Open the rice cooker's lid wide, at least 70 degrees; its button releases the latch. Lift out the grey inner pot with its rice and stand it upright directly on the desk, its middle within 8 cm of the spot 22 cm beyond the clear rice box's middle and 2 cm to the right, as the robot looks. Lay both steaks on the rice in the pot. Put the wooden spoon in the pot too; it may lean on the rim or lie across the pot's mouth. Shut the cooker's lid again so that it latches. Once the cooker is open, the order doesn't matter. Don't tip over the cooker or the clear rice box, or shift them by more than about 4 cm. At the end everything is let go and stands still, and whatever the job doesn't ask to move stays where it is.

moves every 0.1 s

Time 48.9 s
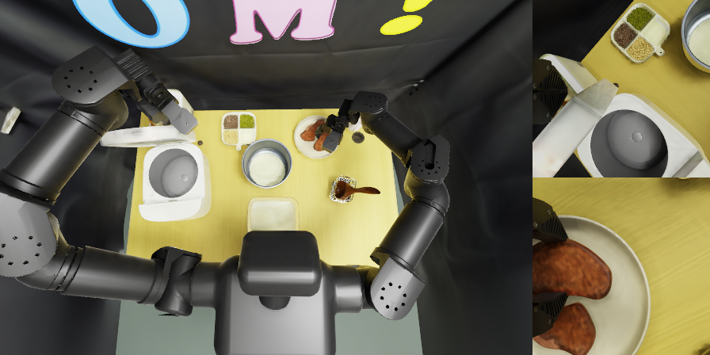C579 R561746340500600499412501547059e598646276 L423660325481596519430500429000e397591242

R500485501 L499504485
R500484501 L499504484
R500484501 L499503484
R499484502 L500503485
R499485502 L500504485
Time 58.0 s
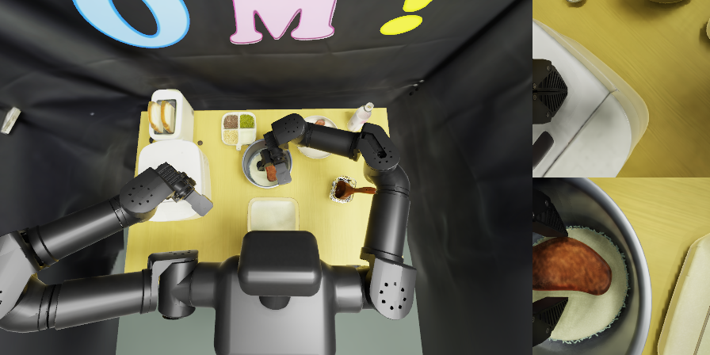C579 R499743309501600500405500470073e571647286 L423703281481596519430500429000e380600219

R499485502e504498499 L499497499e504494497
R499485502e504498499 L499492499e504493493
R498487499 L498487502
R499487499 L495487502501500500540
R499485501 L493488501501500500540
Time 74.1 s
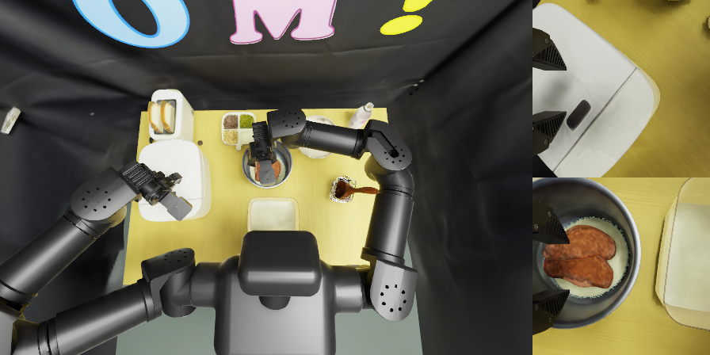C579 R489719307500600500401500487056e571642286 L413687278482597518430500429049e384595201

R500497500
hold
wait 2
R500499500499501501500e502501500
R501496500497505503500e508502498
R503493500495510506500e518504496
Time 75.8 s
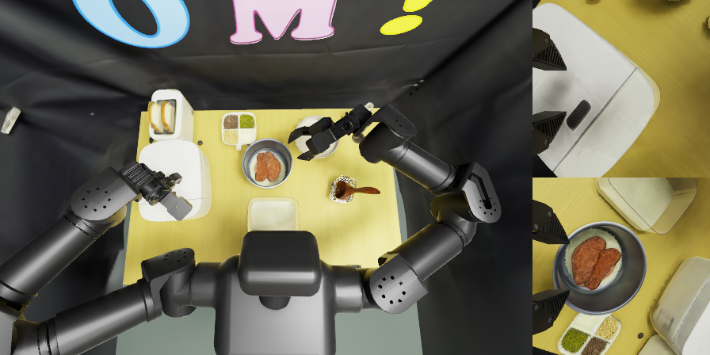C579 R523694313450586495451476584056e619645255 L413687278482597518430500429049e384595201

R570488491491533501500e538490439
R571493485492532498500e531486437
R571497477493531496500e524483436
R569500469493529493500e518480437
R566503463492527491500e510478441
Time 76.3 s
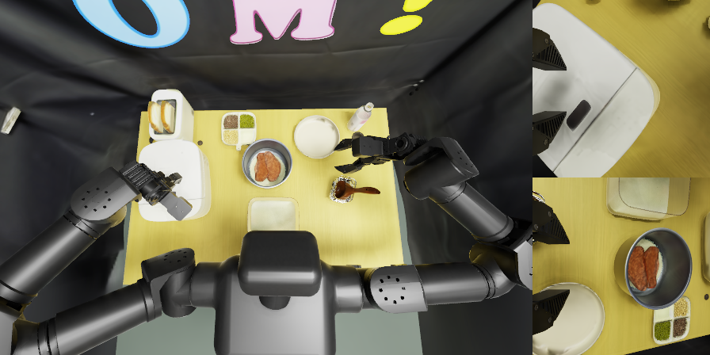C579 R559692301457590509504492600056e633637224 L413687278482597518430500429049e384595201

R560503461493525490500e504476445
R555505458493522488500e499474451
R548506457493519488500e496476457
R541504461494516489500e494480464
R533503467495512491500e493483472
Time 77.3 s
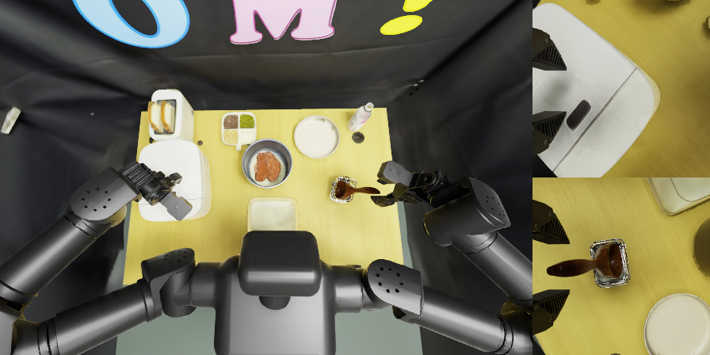C579 R589695276484598508544500590056e631623197 L413687278482597518430500429049e384595201

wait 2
R501504500500496500491
R502509501500493500491
R503514498498492500493
R503515499498491500500
R503515499499493500500
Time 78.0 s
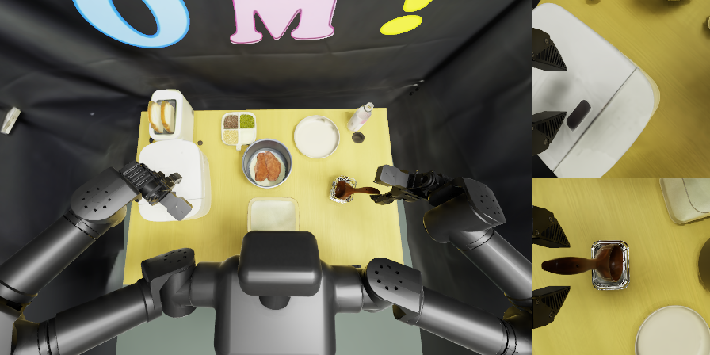C579 R590700277483598506531500595047e631622195 L413687278482597518430500429049e384595201

R503515498499494500500
R502514499499496500500
R501514499499498500500
R499514500
R498515500
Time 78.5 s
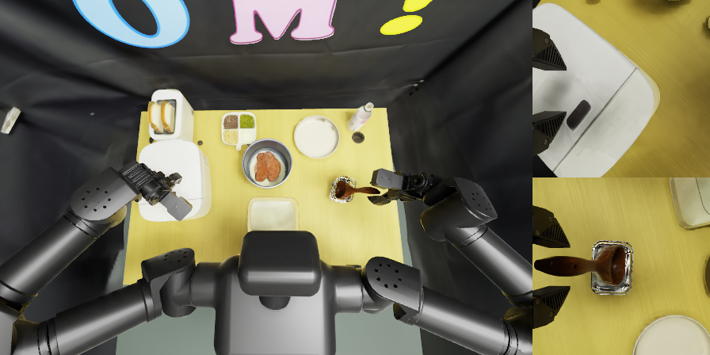C579 R590706277483598505525500597047e631621196 L413687278482597518430500429049e384595201

R498515500
R498514499
R498513499
R498513499
R499508499499500500462
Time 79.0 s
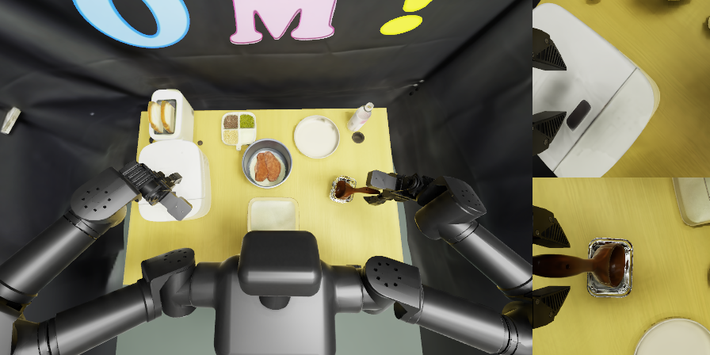C579 R589712277483598505525500597043e631623198 L413687278482597518430500429049e384595201

R499504499499500500462
R500501500500500500472
R501501500500500500485
R501496500500500500484
R501492500500500500484
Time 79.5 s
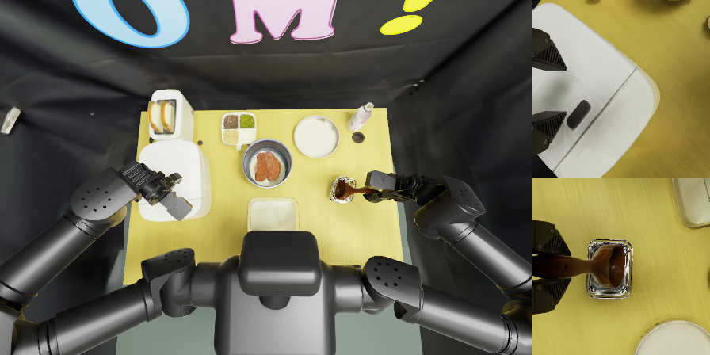C579 R589712277483598504525500597026e631623199 L413687278482597518430500429049e384595201

R501488500
R501486501
R501485501
R502486501
R502486501
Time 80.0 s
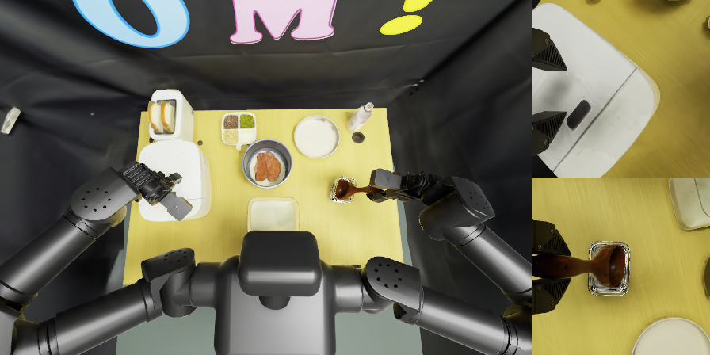C579 R589705276483598504525501597026e631622197 L413687278482597518430500429049e384595201

R501486501e497493497
R501486501e497493497
R502486501
R502486501
R502486501
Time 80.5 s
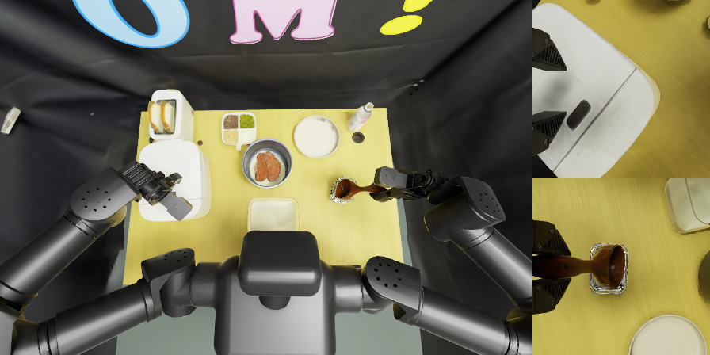C579 R589699276483598504525501597026e630620195 L413687278482597518430500429049e384595201

R502486501
R502486502
R502485502
R501485501
R501486502
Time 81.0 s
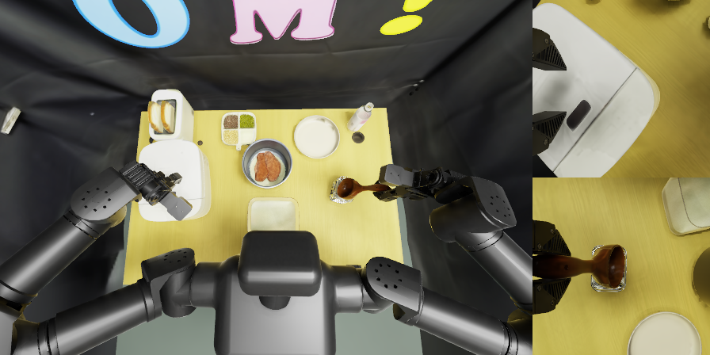C579 R589692276483598504525501597026e630619194 L413687278482597518430500429049e384595201

R501486502
R500486502
R499485502
R499485502
R499486502
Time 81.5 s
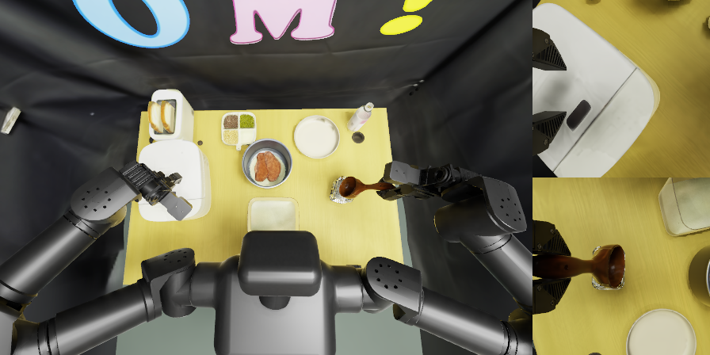C579 R589686276483599504525501597026e630619195 L413687278482597518430500429049e384595201

R499487502
R499487502
R499492502
R500497501
hold
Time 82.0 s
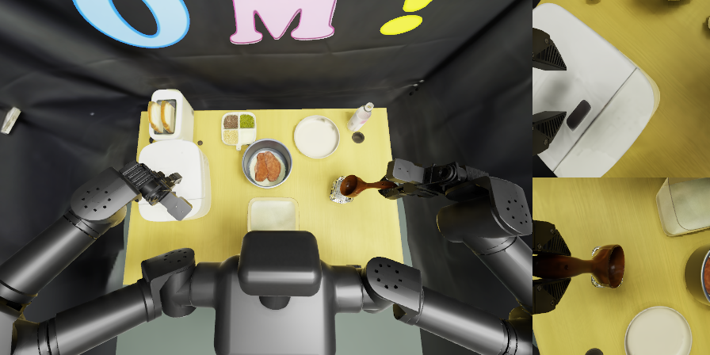C579 R589682277483599504525500597026e630619196 L413687278482597518430500429049e384595201

hold
R496501504500500502490e502504503
R484504514502499507490e506513512
R467509527504497514490e511526524
R451511536505495519490e512534537
R436511542504494521490e509537551
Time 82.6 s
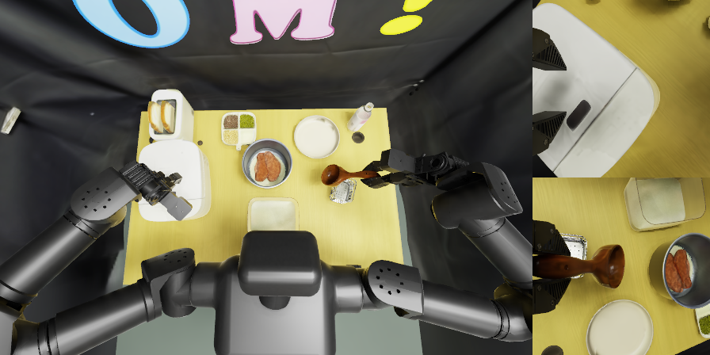C579 R573686289463592508521500598026e633628208 L413687278482597518430500429049e384595201

R425509542503492520490e503534563
R419508539502490516490e495526571
R418507533501490512490e487515573
R422507526500490507490e479504570
R432509518500491502490e475495563
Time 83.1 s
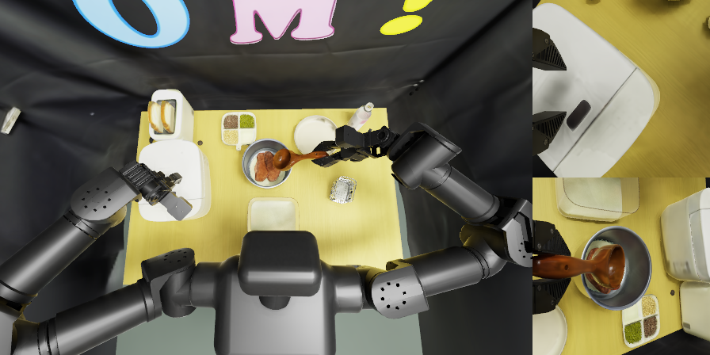C579 R533691305442582502505501600026e628638241 L413687278482597518430500429049e384595201

R446510513501493499490e475489551
R463509509501495498490e479488536
R480506506501497498490e486491521
R493502503e494495509
R498499502
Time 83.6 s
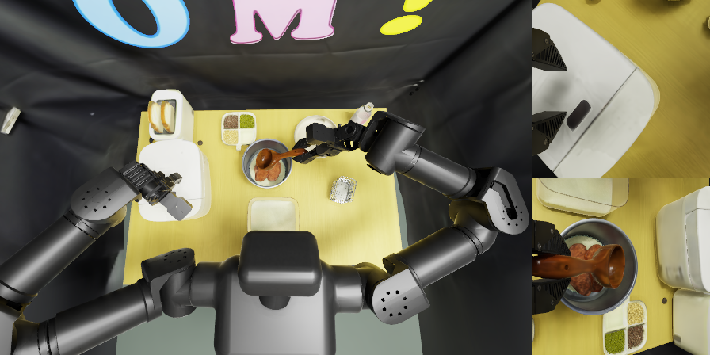C579 R520694308444583499499500600026e621634255 L413687278482597518430500429049e384595201

hold
hold
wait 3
R500505500
R501510500
R502515499
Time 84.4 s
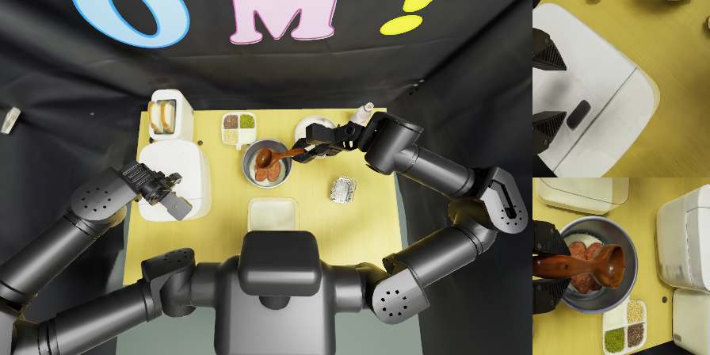C579 R519696309444583500499499600026e621635255 L413687278482597518430500429049e384595201

R502516499
R502516498
R502516498
R502516498
R502516498
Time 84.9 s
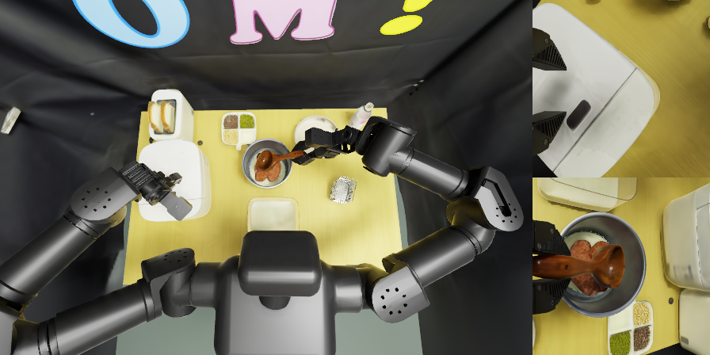C579 R520703309444583500499499600026e621638254 L413687278482597518430500429049e384595201

R503516498
R503515499
R503514499
R503514500
R504513499
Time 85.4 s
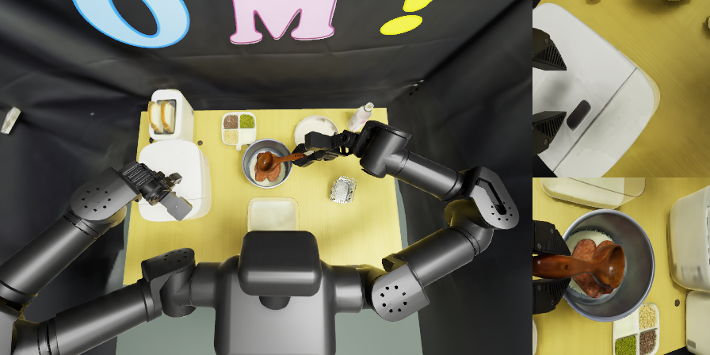C579 R521709309444583500499499600026e621640254 L413687278482597518430500429049e384595201

R505513499
R505512500
R504513500
R504512500
R505512499
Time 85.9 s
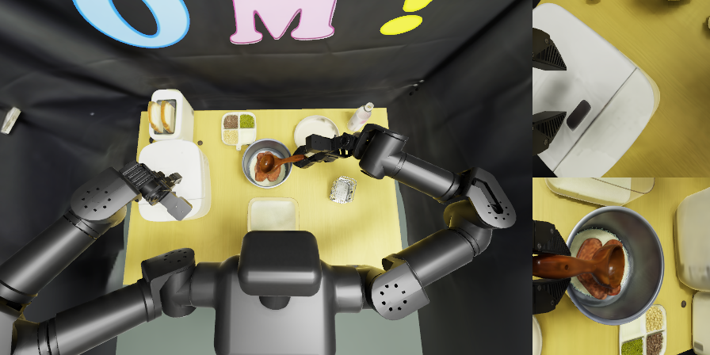C579 R522715309444583500499500600026e622642253 L413687278482597518430500429049e384595201

R504508499499501499523
R502504499499501499523
R500501500500500500520
R500500500500500500508
R501496500
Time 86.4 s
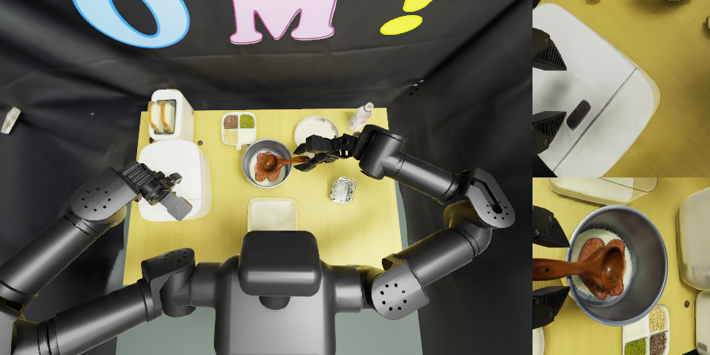C579 R523716309444583499499500600048e622642253 L413687278482597518430500429049e384595201

R501492500
R500487500
R500486499
R499486499
R499486499
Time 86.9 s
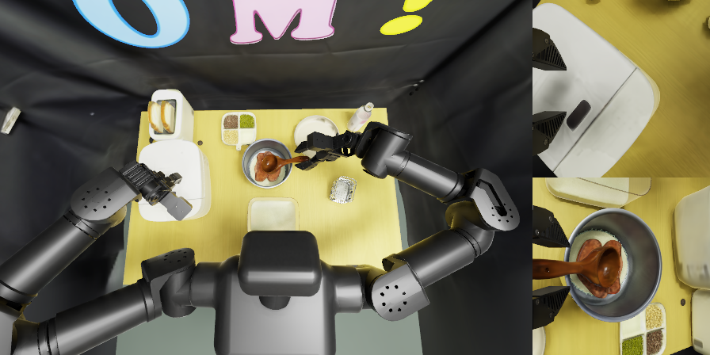C579 R523711309444583499500500600048e622640253 L413687278482597518430500429049e384595201

R500485499500500500540
R501485500500500500540
R502486500501499500540
R503486500501499500533
R504487500500500500521
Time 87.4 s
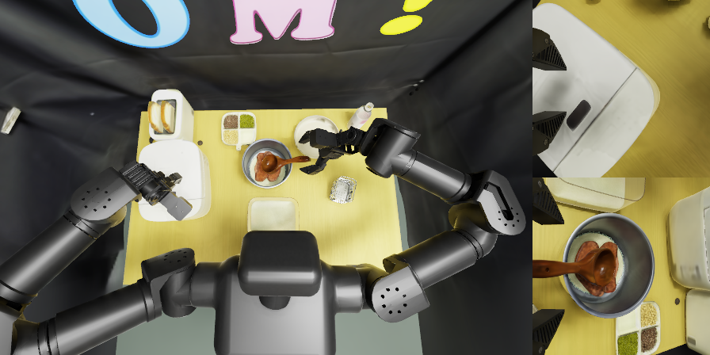C579 R524704309444583499499500600100e623638252 L413687278482597518430500429049e384595201

R504486500500500500512
R504487499
R503488500
R502493499
R500497499
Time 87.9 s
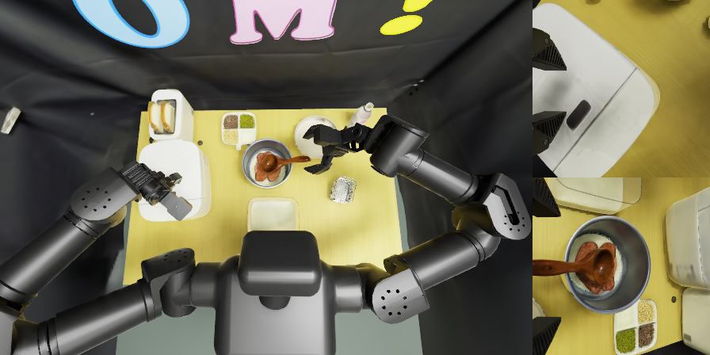C579 R526699309444583500499500600108e623636251 L413687278482597518430500429049e384595201

hold
hold
hold
hold
hold
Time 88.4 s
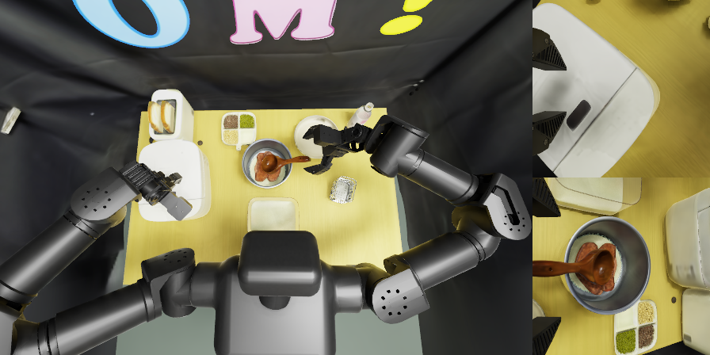C579 R526699309444583499499500600108e623636251 L413687278482597518430500429049e384595201

hold
hold
hold
hold
hold
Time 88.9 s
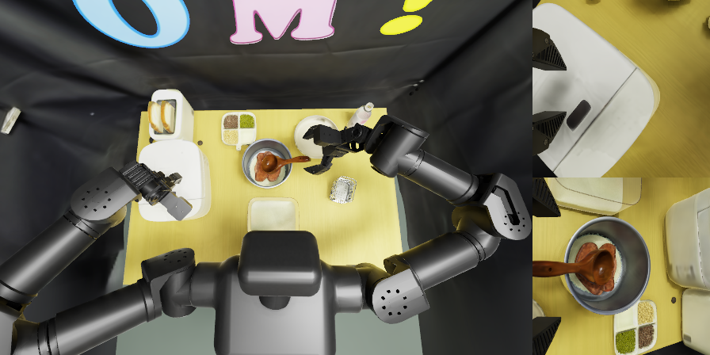C579 R526699309444583499499500600108e623636251 L413687278482597518430500429049e384595201

hold
hold
hold
hold
hold
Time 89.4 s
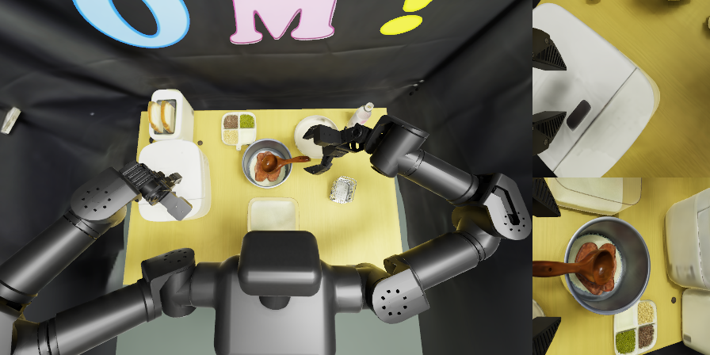C579 R526699309444583499499500600108e623636251 L413687278482597518430500429049e384595201

done
